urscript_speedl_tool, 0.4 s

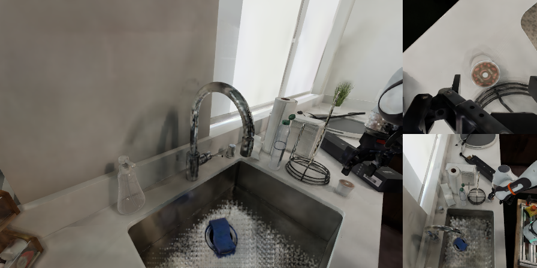R 544 335 443, -2 100 1, -100 -2 -3, 82. Camera 434, 2 42 91, 100 -5 0

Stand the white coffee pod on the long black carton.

speedl(in_tool([-0.001, -0.001, 0.000, 0.00, 0.00, 0.00]), a=5)
rq_move(19)
